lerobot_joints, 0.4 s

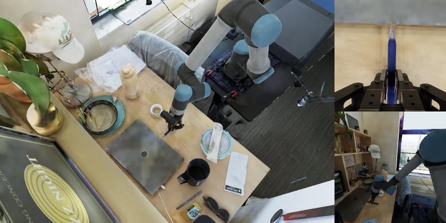R joints -193 -66 120 -159 -85 -19, 589 29 43, 28 3 -96, 13 -99 0, 11. Camera 935 387 1208, -30 -34 -89, -75 67 0
{"j1.pos": -192.6, "j2.pos": -66.4, "j3.pos": 119.5, "j4.pos": -158.9, "j5.pos": -84.7, "j6.pos": -19.1, "grip.pos": 13}

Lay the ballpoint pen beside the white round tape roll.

{"j1.pos": -194.9, "j2.pos": -66.2, "j3.pos": 121.0, "j4.pos": -157.4, "j5.pos": -85.0, "j6.pos": -22.1, "grip.pos": 0}
